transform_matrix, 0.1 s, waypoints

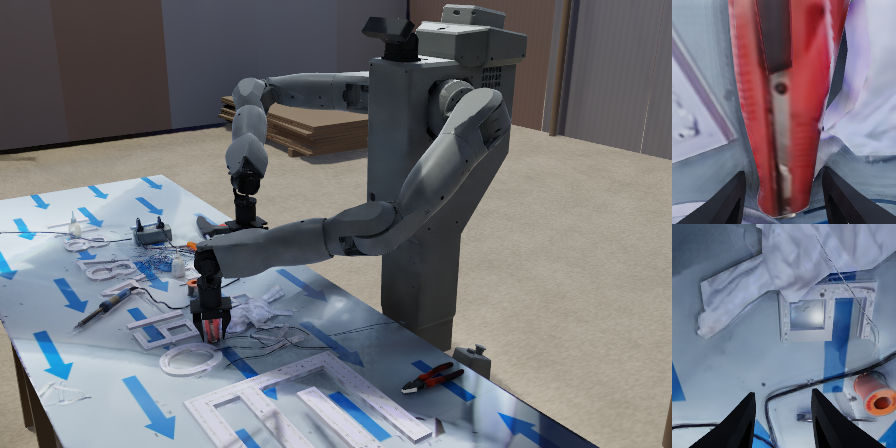R 474 -198 141, 1 1 -100, 100 -2 1, 34. L 662 -23 12, -1 1 -100, -94 35 1, 47. Base. Head 0 54. Camera 1241 1434 877, -51 -79 -34, -84 55 0
right matrix: 0.024 1.000 0.013 0.474 1.000 -0.024 0.006 -0.198 0.007 0.013 -1.000 0.141; gripper: 0.034
left matrix: -0.351 -0.936 -0.008 0.662 -0.936 0.351 0.008 -0.023 -0.004 0.011 -1.000 0.012; gripper: 0.047
base: 0.000 0.000 0.000
head: 0.000 0.940

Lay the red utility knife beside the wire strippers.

right matrix: 0.017 1.000 0.014 0.475 1.000 -0.017 0.006 -0.198 0.007 0.014 -1.000 0.140
left matrix: -0.356 -0.935 -0.004 0.662 -0.935 0.356 0.004 -0.025 -0.003 0.005 -1.000 0.011; gripper: 0.048
base: 0.000 0.000 -0.001
head: 0.000 0.931
